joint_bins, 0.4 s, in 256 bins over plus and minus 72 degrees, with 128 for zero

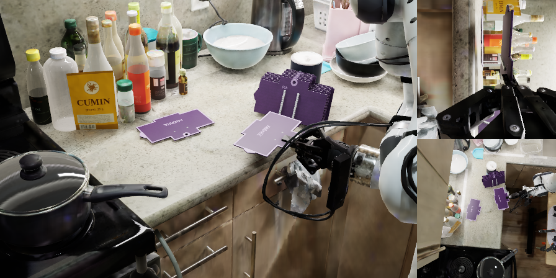R joints -30 44 -15 -133 121 82 -80, 523 -207 46, 94 33 0, 0 0 100, 3. Camera -243 638 764, 66 -52 -54, -62 -78 0

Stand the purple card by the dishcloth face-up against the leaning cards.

128 128 128 128 128 128 128 0
